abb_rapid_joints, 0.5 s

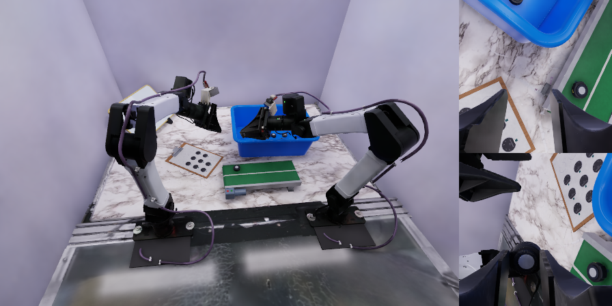R joints 30 79 44 18 -34 54, 277 -9 198, 40 88 -26, 28 -39 -88, 29. L joints -15 87 68 -29 45 15, 329 106 187, 29 -80 -53, -80 -50 33, 39. Camera -386 112 710, 73 -6 -68, -8 -100 0
T_ROB_R: MoveAbsJ [29.6,79.5,43.8,17.7,-34.4,54.2], vmax, fine, tool0;
T_ROB_R: g_MoveTo 28.6;
T_ROB_L: MoveAbsJ [-15.3,86.6,68.5,-28.7,45.0,14.7], vmax, fine, tool0;
T_ROB_L: g_MoveTo 39.4;

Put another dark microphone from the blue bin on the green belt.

T_ROB_R: MoveAbsJ [35.2,81.1,54.7,-10.8,-26.1,26.5], vmax, fine, tool0;
T_ROB_R: g_MoveTo 14.9;
T_ROB_L: MoveAbsJ [-14.3,95.0,78.6,-43.9,25.9,3.1], vmax, fine, tool0;
T_ROB_L: g_MoveTo 39.7;
